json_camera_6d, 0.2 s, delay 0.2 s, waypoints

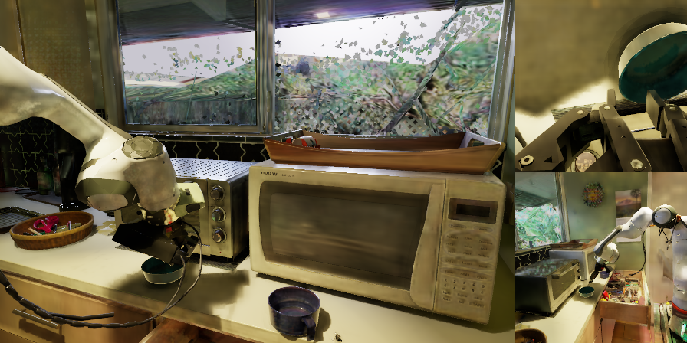R -198 208 814, 2 74 67, -91 -26 31, 34. Camera 438, -1 -98 -19
{"arm": {"position": [-0.198, 0.208, 0.814], "rotation": [-0.403, 0.621, -0.672, -0.915, -0.260, 0.308], "gripper": 0.034}}

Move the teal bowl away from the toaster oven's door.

{"arm": {"position": [-0.194, 0.219, 0.817], "rotation": [-0.401, 0.625, -0.669, -0.916, -0.262, 0.304], "gripper": 0.033}}
